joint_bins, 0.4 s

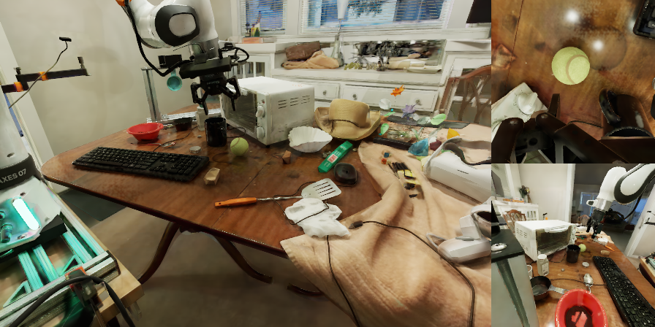R joints 0 6 -5 -138 2 156 -44, 546 -54 159, 19 -3 -98, -59 80 -13, 89. Camera 2 -665 378, 65 61 -45, 67 -74 -4

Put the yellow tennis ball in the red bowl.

122 142 130 135 131 136 118 255
